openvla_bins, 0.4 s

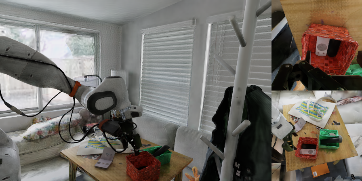R -19 273 784, 21 95 24, -62 -7 78, 83. Camera 519, 4 -99 -14

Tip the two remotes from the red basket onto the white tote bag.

174 132 112 187 160 92 110
